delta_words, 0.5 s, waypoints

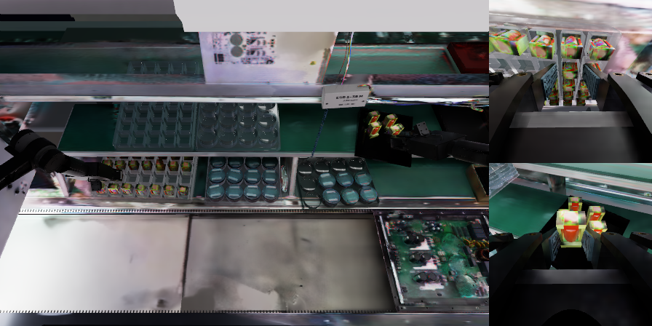R 453 763 577, -25 67 69, 94 0 34, 31. L -456 934 526, -2 92 39, -100 -1 -3, 41. Camera 1016, 0 85 53, 100 0 0

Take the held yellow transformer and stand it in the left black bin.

R left 5 down 25 away 11 tipnear 1 close 2 L right 1 down 11 away 8 tipaway 1 open 2
